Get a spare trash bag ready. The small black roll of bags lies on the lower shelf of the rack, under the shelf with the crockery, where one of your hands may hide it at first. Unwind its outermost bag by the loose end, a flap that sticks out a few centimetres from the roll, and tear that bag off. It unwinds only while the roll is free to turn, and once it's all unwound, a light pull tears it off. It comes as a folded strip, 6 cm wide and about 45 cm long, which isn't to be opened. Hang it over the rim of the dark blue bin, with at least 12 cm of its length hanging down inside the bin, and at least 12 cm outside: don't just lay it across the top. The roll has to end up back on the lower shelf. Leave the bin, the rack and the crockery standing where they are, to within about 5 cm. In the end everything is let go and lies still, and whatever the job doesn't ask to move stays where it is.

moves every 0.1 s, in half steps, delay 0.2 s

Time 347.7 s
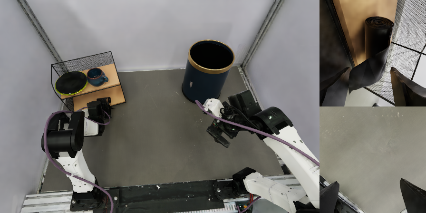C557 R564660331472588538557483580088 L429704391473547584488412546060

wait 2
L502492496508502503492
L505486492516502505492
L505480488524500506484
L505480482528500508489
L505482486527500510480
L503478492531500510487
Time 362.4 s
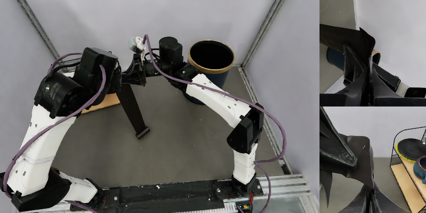C557 R468616360401507490490502599003 L469604353484554583492416553002

R502498496 L502512500
L502512502
R502498498 L504512502
L504508504498500502514
L502504506498500502513
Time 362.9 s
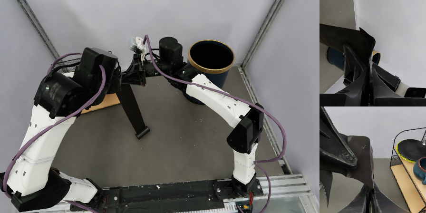C557 R468616360401506489489502599003 L469604352484554583492416553002

L489500487500506506518
R502512504494504494498 L470484470507508509508
R502514506494504494498 L457484455513512511513
R501516508492506493497 L446484446517514513508
R505516514492508493498 L447496454519520519509
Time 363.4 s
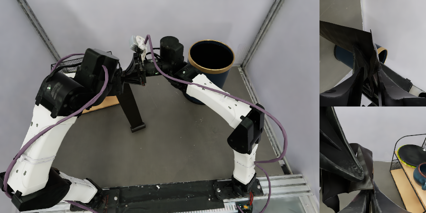C557 R468614358401504486486498599003 L470607349490557581499418558023

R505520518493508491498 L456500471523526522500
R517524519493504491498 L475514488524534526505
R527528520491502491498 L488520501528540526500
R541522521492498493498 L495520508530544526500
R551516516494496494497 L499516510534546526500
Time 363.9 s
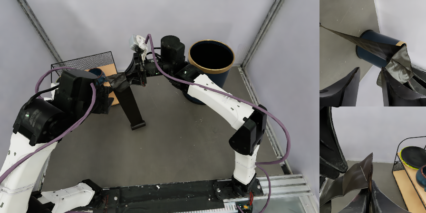C557 R469612357401504486486499599003 L462618339497558582521421557034

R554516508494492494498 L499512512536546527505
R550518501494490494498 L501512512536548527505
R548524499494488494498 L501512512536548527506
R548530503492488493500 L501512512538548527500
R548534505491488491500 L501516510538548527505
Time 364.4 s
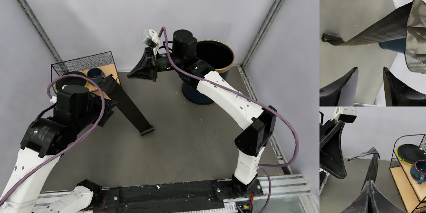C557 R479609359401503485485498599000 L460631336511557582547425546038

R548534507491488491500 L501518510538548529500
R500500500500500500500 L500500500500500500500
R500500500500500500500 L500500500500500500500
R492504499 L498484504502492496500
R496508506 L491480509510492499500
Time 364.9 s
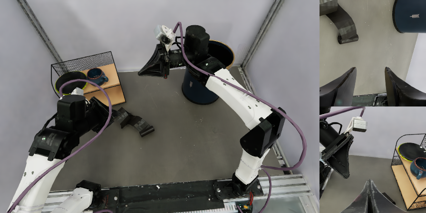C557 R486606359402503482482497598000 L460642333525559577564431532043

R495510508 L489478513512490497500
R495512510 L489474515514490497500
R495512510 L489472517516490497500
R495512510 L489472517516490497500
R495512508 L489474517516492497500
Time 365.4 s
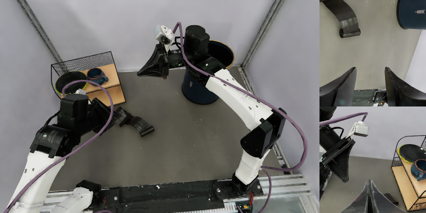C557 R486606359402503481481496598000 L461644332525561575565432534043

R495512508 L491476515514492497500
R495512508 L493484514510494499500
R495510508 L495494510504496500500
R495510508 L498502506
R496510506 L500504502
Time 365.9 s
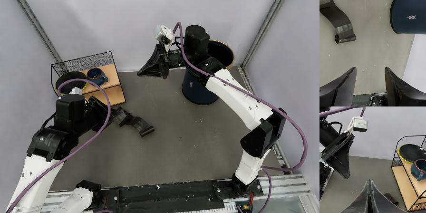C557 R486606359402503481481496598000 L460641334524556580563429531043

R496510506 L500506500
R496510506 L500506500
R496510506 L502506500
R496510506 L502504498
R496508504
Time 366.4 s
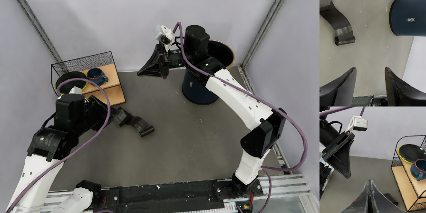C557 R486606359402503482481496598000 L459641335523555580563429531043

R498504502
hold
hold
hold
R512524501500502500514 L502520498510512505515
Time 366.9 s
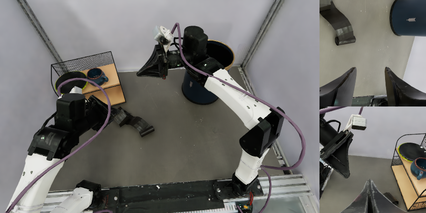C557 R486607360402503482482497598000 L459641335523556580563429532043

R522550506498502500509 L506538500519522511515
R532574506496504498515 L508550503529532516511
R542572505498504500505 L509540509539540519500
R548552497504504502513 L513526517547544517500
R549536491510502507509 L517522519549546517500
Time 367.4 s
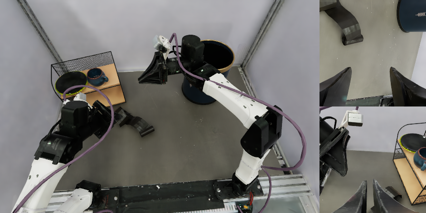C557 R487622363402507484484504599014 L459652333526554580569432524058

R547534487512502507514 L521520517551548520500
R547540489510500507509 L521518517551550520500
R545548491508500505514 L521518515553550520500
R545552493508500505509 L519518515553550520500
R545552493508500505514 L521520513555552520500
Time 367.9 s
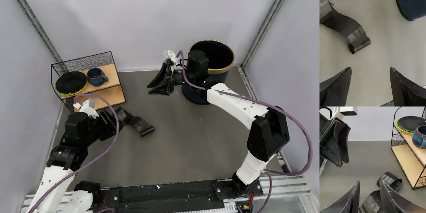C557 R495636364401507488489505599032 L459664335540542581577437495058

R545550491508500505509 L521518511555552520500
R545548491508500505514 L521518511557552520500
R543550491508500505509 L521518511557552522500
R531528488508498505506 L521518511557552522500
R521508487508496505500 L521524509555552522500
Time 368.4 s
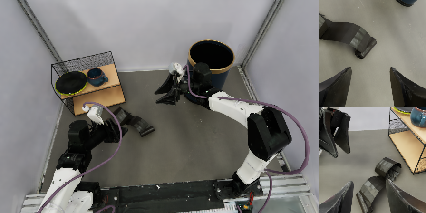C557 R501649365401508492492506599051 L459674336554531578578447466058

R511490487508494505500 L520524507555552522500
R509492487506494502500 L520522507557552520500
R509496487 L518516507557550520500
R509498487 L516512505555546518500
R509498489 L514500503551540516500
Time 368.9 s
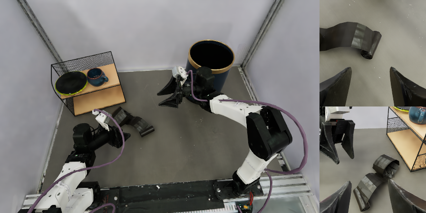C557 R503652365401506492492503600054 L461686338570524567571464440058

R507496490 L512488503543532511500
R505492492 L510490501536528508500
R502490494 L510494499530524508500
R502494498 L508504497526522508500
L508508495524522508500
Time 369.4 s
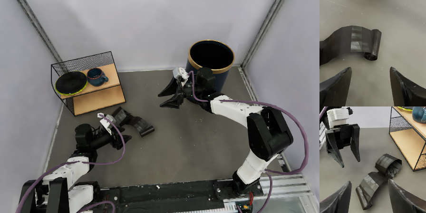C557 R504652364401506490490503599054 L462690340580517558561482422058

R500506502 L506510494524522506500
R498506502 L506508496522522506500
R498506502 L504502496520518505500
R498506502 L504494494516514503500
R498506502 L504488494514512501500
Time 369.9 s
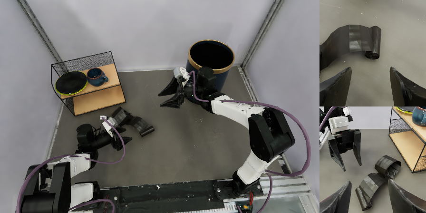C557 R504651364401506490490502600054 L462694340583517553555489417058

R498506502 L504488494510510501500
R500504502 L504490494508508501500
R500504500 L502492494508508501500
R500504500 L502492494506506498500
R500504500 L502494496504504498500
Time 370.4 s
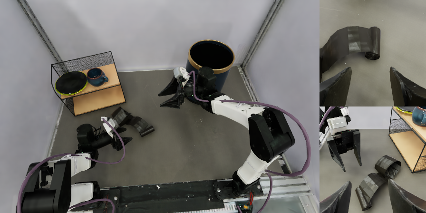C557 R504651364401506490490502600054 L462693340585515551552493415058

R500504500 L502496498
R500504500
hold
hold
hold
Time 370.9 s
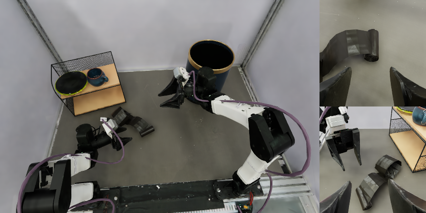C557 R504651364401506490490502599054 L462692340586514550550495414058

hold
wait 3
L511526513498504502500
L522550524498506502500
L534570532498508504500
L541564543504508504500
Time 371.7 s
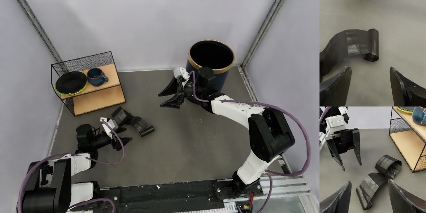C557 R504651364401506490490502599054 L463694340586514549550495414058

L538534553516504503500
L538512565524500504500
L526496556522496502500
L524486552520494501500
L527484550516494499500
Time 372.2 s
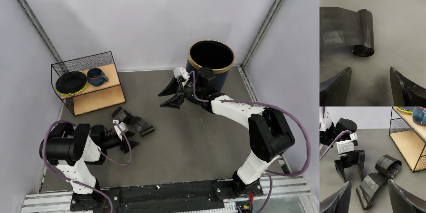C557 R504651364401506490490502599054 L471710343589519542544489411058

L523486544512494499500
L525490540508496499500
L524490536506496498500
L523490538504496500500
L518492533504494500500
